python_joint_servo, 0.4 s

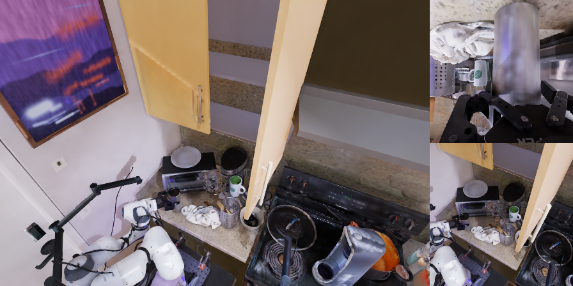R joints -25 -81 112 -157 23 155 89, 371 222 114, 83 -46 -33, 48 88 -1, 83. Camera -270 -412 1354, 67 36 -66, 47 -88 0
arm.servo_j([-0.437, -1.406, 1.951, -2.737, 0.405, 2.713, 1.555])
arm.gripper.move(0.083)

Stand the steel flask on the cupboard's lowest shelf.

arm.servo_j([-0.431, -1.400, 1.953, -2.739, 0.410, 2.713, 1.558])
arm.gripper.move(0.043)
